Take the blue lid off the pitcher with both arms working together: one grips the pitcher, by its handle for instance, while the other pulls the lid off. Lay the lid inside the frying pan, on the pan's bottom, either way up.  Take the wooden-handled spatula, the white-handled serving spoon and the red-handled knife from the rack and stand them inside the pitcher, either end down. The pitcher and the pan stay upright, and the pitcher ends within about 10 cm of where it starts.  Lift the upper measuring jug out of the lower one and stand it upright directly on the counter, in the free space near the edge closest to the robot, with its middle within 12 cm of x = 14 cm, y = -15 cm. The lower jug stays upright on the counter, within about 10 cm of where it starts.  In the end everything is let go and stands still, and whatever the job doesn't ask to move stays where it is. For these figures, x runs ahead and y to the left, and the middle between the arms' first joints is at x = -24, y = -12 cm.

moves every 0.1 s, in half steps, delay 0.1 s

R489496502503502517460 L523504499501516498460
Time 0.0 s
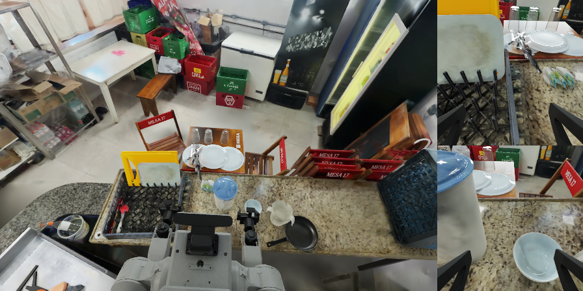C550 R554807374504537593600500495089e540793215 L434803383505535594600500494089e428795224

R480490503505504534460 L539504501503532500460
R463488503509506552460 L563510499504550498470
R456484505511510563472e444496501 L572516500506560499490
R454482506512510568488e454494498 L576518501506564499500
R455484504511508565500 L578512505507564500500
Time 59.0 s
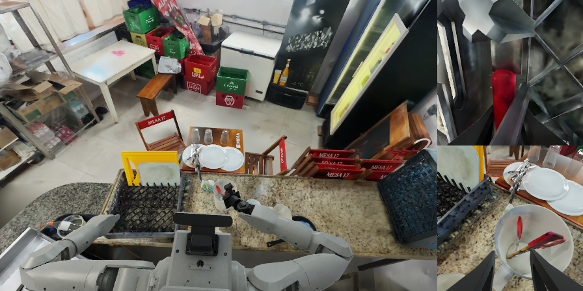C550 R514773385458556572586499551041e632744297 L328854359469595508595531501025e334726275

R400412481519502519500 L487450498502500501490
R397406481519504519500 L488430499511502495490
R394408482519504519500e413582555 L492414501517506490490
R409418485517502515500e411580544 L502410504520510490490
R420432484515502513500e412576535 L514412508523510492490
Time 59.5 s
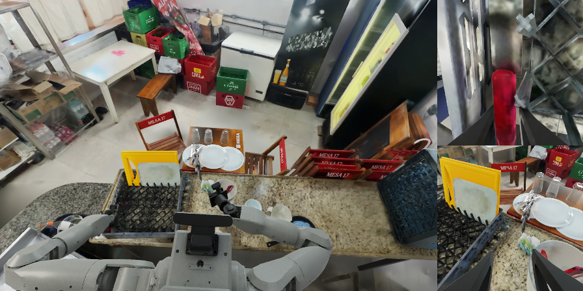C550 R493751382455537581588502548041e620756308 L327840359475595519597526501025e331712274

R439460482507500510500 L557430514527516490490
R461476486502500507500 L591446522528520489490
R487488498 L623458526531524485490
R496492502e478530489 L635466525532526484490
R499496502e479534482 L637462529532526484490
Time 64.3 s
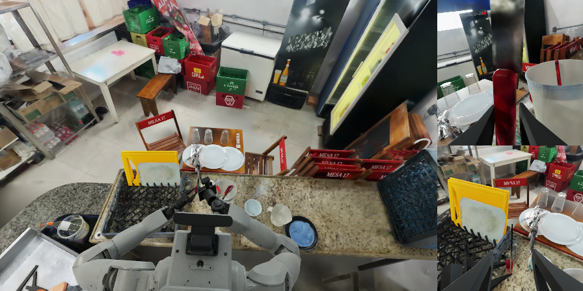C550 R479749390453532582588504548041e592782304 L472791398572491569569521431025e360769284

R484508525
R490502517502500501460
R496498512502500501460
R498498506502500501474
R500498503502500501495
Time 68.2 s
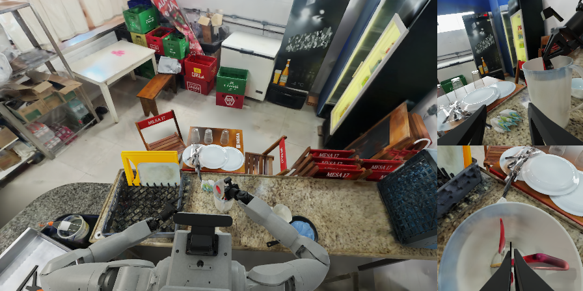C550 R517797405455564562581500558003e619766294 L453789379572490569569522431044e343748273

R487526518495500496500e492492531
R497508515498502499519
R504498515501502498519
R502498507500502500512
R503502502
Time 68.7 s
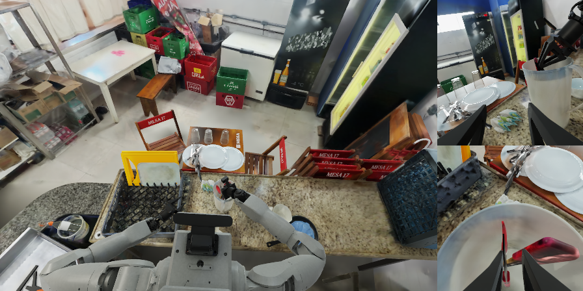C550 R515800407456566561581500559021e617766298 L453789379572490569569522431044e343748273

Re505492504
Re504492505
hold
hold
hold
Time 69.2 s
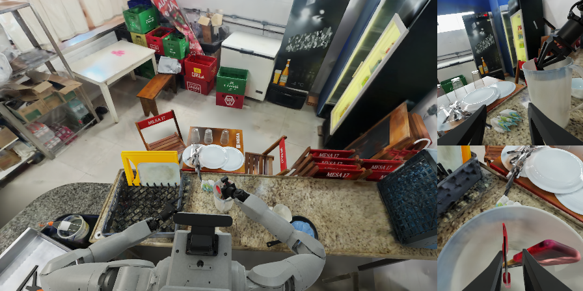C550 R514800407456566561581500559021e617765299 L453789379572490569569522431044e343748273

hold
hold
R509474487500500500519
R518446476500500500519
R531414461501498498510
R537396453
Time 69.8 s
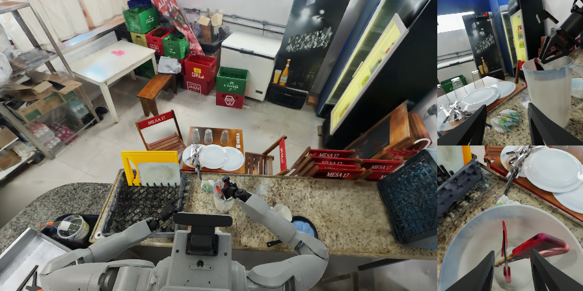C550 R518791404456566561581501558039e621761297 L453789379572490569569522431044e343748273

R536408452e559432481
R531424458e552432486
R520450473
R517462490
R508484493
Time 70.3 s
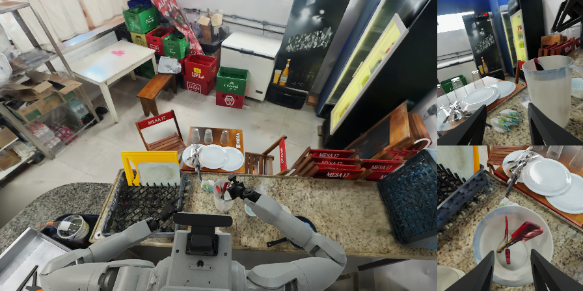C550 R525773396456566562581500558039e631749294 L453789379572490569569522431044e343748273

R502494491e516470505
R500496493e512472507
R503488502
R506484509
R499496502
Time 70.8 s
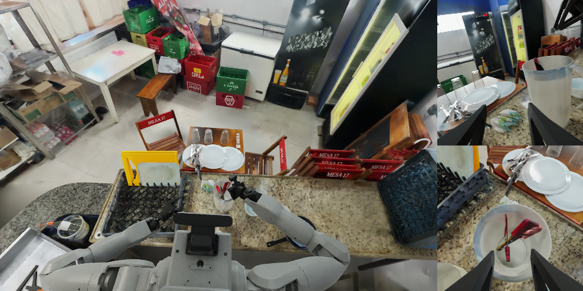C550 R525773395456567560581501558039e633746294 L453789379572490569569522431044e343748273

hold
hold
hold
hold
hold
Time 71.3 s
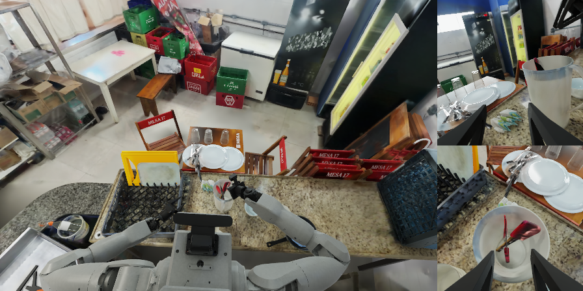C550 R525773395456567560581501558039e633746294 L453789379572490569569522431044e343748273

hold
hold
hold
hold
hold
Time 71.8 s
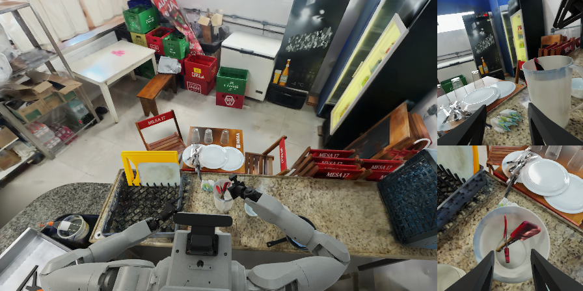C550 R525773395456566560581500558039e633746294 L453789379572490569569522431044e343748273

hold
hold
hold
hold
hold
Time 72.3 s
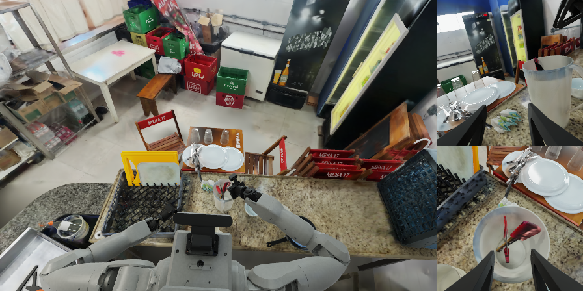C550 R525773395456566560581500558039e633746294 L453789379572490569569522431044e343748273

done
